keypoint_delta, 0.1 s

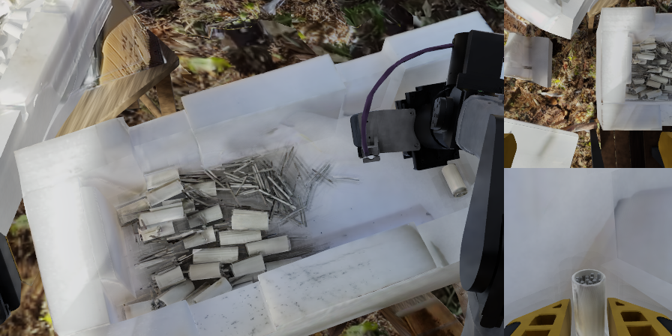R 208 841 450, -20 87 45, -16 -48 86, 20. L -246 509 139, -14 88 45, 94 -2 34, 93. Camera 887, 0 91 42, 100 0 0

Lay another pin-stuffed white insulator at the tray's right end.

R499508501501497504502501496 L500500500
